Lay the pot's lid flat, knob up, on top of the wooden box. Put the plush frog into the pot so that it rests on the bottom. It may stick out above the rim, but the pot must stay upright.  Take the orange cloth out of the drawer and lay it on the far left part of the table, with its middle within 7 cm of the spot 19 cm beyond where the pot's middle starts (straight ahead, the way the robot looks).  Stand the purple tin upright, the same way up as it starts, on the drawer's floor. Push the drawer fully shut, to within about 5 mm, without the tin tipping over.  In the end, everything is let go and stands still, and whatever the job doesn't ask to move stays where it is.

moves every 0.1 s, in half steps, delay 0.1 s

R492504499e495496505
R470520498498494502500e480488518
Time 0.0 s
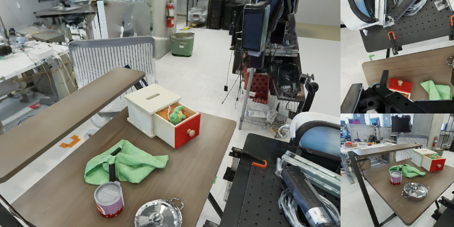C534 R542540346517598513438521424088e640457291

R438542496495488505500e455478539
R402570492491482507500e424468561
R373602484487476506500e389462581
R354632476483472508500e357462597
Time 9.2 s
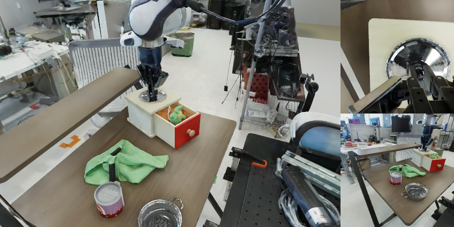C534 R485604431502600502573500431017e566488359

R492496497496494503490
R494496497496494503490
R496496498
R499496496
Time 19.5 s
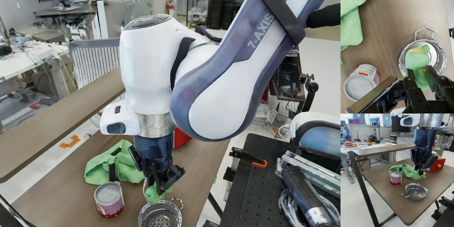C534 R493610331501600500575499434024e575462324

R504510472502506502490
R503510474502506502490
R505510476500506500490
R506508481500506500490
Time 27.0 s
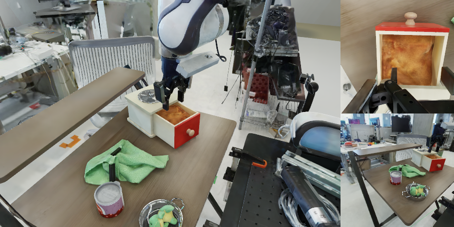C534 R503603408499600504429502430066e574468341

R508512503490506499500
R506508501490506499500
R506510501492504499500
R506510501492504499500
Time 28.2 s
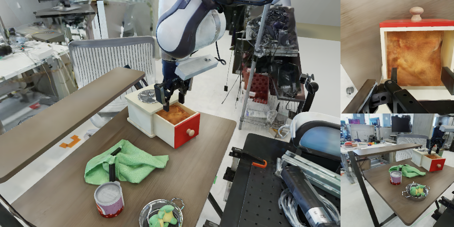C534 R504606411500600502426502433066e572471343

R501496492
R501496494
R499496494
R501496496
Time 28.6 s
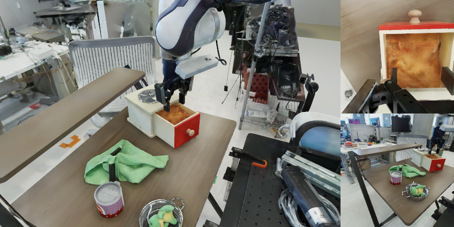C534 R504606410501600500426501433066e573471344

R502496498
R502496500
R502496500
hold
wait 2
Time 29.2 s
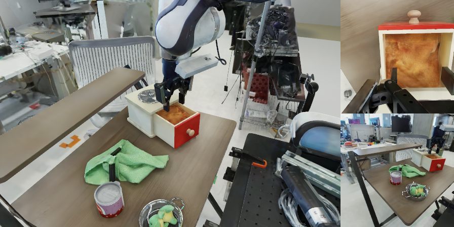C534 R504606410500600500426500432066e573471343

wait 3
R500514500
R498528504
R495544505
R493560507
R491562509500498502510
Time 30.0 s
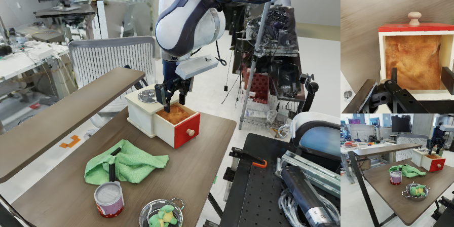C534 R504607409501600499426501432066e572471344

R486560512501498504510
R484554514503500504508
R484546514
R484544512
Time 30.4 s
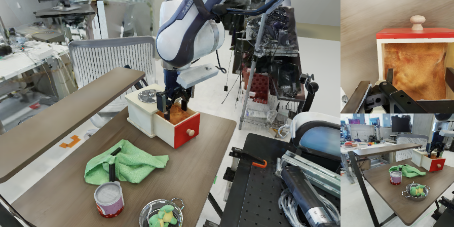C534 R505614408502600498427500432076e570474346

R486542512
R486538512
R486536512
R486528512
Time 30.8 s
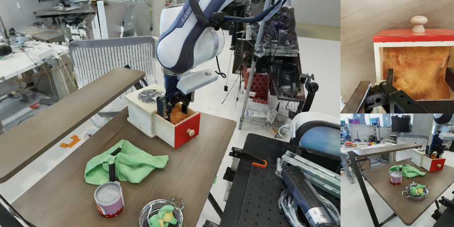C534 R506618408502600499427500432076e569476347

R484522512
R484518512
R484518512
R484518512503500504460
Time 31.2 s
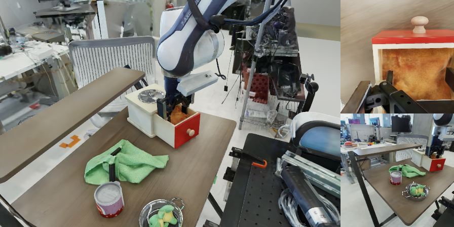C534 R506619408502600499427500432076e568476347

R484518512503500504460
R487516510502500502460
R493518505500500502460
R498522500500500500460
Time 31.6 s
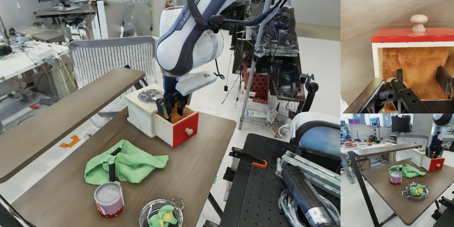C534 R504618410500600500427500432047e568477347

R502522498498500498460
R512518485498500498468
R519516476498498498478
R526512469498498498488
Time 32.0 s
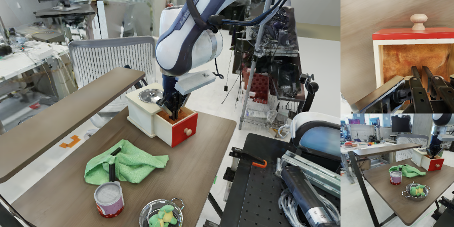C534 R503618411499600501426500432006e568477348

R533510462
R535508460
R536506458
R535492462
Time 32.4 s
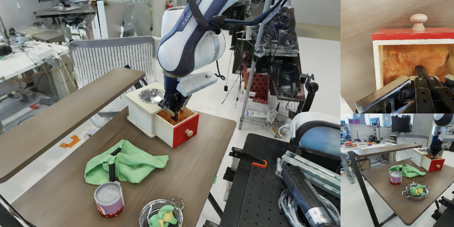C534 R504619409499600501427500432000e569476347

R533478466
R528456469
R526438471
R526416473
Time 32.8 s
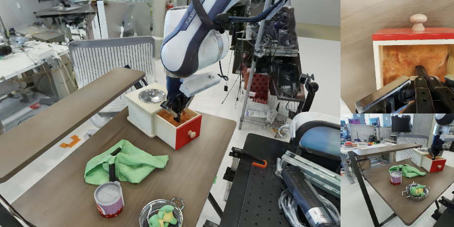C534 R506617407499600501427499432000e570474346

R526400473
R525384475
R527376477
R523376475
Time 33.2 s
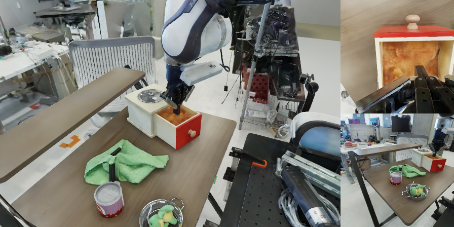C534 R506607406497600500427498432000e574469343

R522380472501500494500
R505400458501494492500
R489420444501490492500
R472448434501488492500
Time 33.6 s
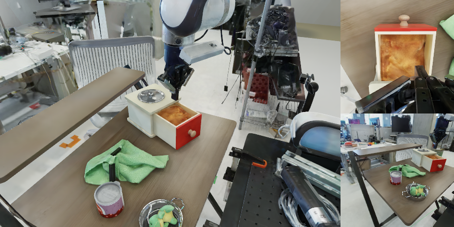C534 R503593404497600499429497430000e580464338

R461468429501486492500
R454480430503486492500
R452486433503486492500
R449490439503486492500
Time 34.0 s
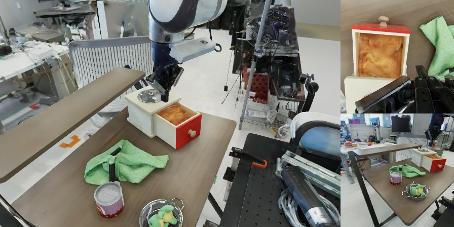C534 R495590393497600499435497424000e579463334

R447492443503486492500
R446496445503486490500
R444496445503486490500
R444498447503486492500
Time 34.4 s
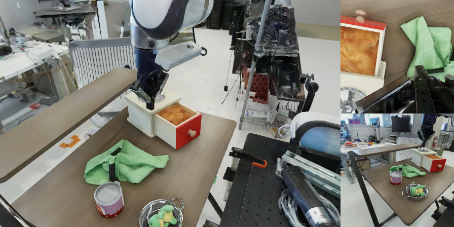C534 R485590383497600498443497418000e576464333

R442498446505486493500
R442500448505486493500
R442502448505486491500
R442502448505486491500
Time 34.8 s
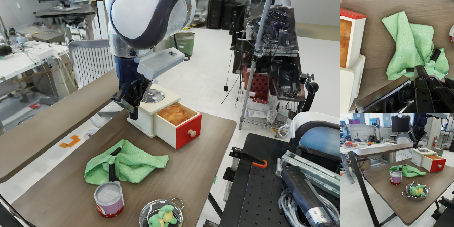C534 R475592374497600498450497413000e571467332

R440504448505486493500
R440504450505486493500
R440506450505486493500
R440506452505486493500
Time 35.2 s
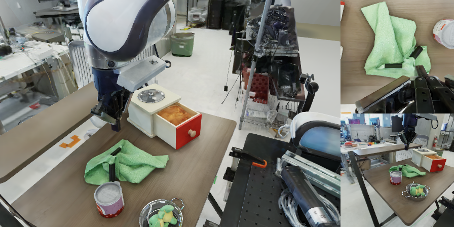C534 R465594364497600497459496409000e565471331

R440506452507486493500
R438506452507486493500
R438504452507486493500
R438506452507484493500
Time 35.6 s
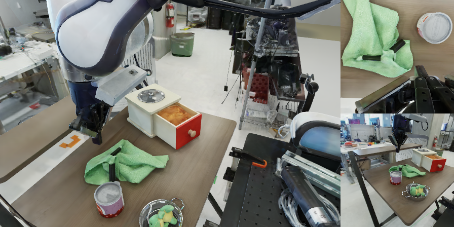C534 R455597355497600497467496406000e559476329

R439506456507486493500
R455502472507490493500
R464506481507492493500
R471508490509494493500
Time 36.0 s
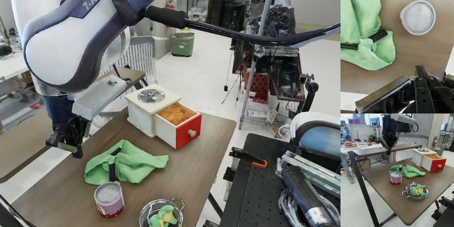C534 R446600346497600496473496404000e553482328

R475508493509496493500
R481506494509496493500
R486504496507498493500
R490502499507500495500
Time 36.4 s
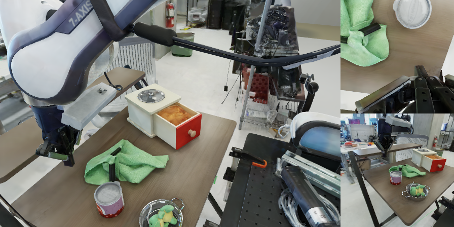C534 R442603344498600497476496403000e550486327

R494500501507500495500
R494500501509502495500
R496496501509502495500
R496496501509502495500
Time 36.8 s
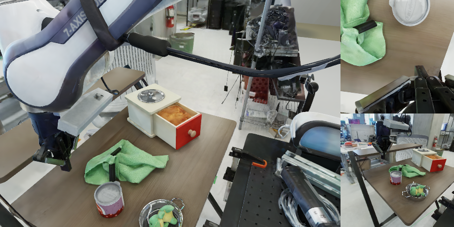C534 R440606342498600496477496403000e548488327

R496498501509502495500
R498494504509502495500
R499490506509502495500
R501488508509502495500
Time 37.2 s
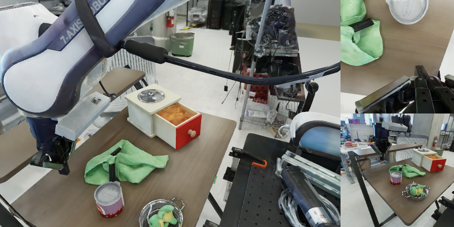C534 R439607341498600496477496403000e547490327

R503484508509504495500
R505484509509504495500
R507484509509504495500
R507486507509502495500
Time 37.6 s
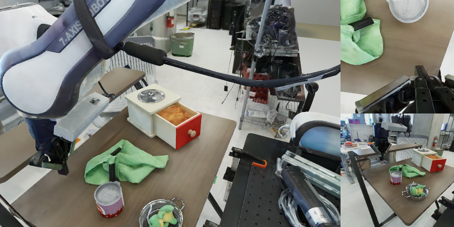C534 R438607342498600497477497403000e547491327

R507488505506502497500
R505490505
R507492505
R507494505
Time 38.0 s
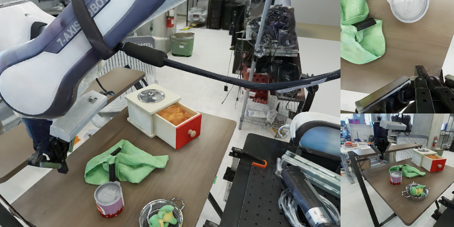C534 R438606342500600500476500403000e547491326

R506496503
R506498501
R504500497
R504500497
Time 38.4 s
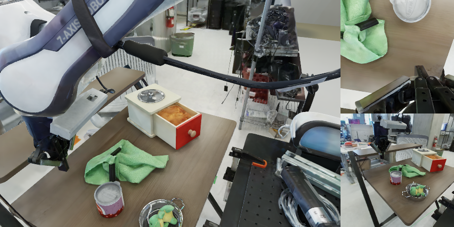C534 R438606343500600500475500403000e547490326

R504500497
R504500499
hold
hold
hold
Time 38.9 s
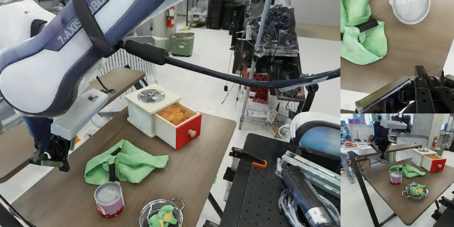C534 R439606343500600500476500403000e547490326

hold
hold
hold
R511502511500502500540
R521500523500506500540
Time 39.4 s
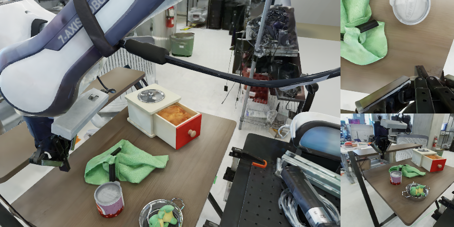C534 R439605343500600500475500403001e547489326

R539500541500512500540
R552498555498518502540
R561496562498522504540
R567496563498522504534
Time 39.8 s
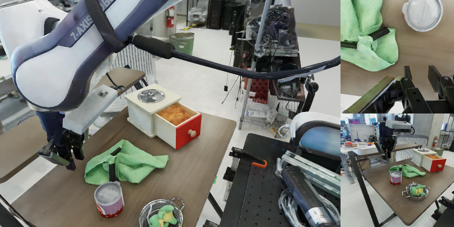C534 R445606349502600501471502404036e549487327

R567494559498524504525
R568494555496524503515
R566494553495524505505
R564494552495522505500
